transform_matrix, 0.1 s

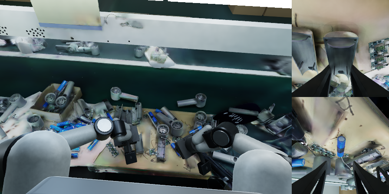R 355 -126 65, 35 26 -90, -59 81 1, 46. L 384 110 19, 25 8 -97, -35 94 -1, 32. Camera -24 10 758, 68 3 -73, 8 -100 3
right matrix: -0.730 -0.589 0.347 0.355 -0.529 0.808 0.260 -0.126 -0.433 0.007 -0.901 0.065; gripper: 0.046
left matrix: -0.905 -0.346 0.247 0.384 -0.338 0.938 0.078 0.110 -0.259 -0.013 -0.966 0.019; gripper: 0.032

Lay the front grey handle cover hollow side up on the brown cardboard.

right matrix: -0.746 -0.572 0.341 0.355 -0.515 0.820 0.249 -0.126 -0.422 0.010 -0.906 0.047; gripper: 0.032
left matrix: -0.905 -0.347 0.248 0.384 -0.338 0.938 0.078 0.110 -0.260 -0.013 -0.966 0.019; gripper: 0.046
